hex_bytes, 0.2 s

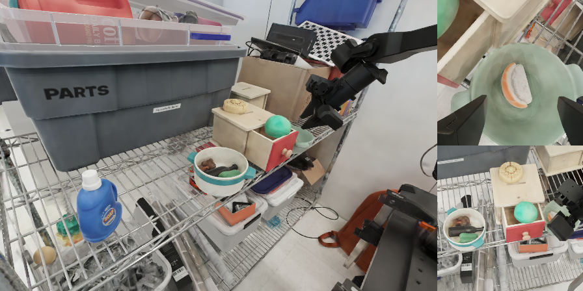R 275 237 575, -47 85 25, 23 -16 96, 54. Camera 343, 5 51 86, 100 -9 0

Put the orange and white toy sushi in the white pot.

8007F2806800800800619
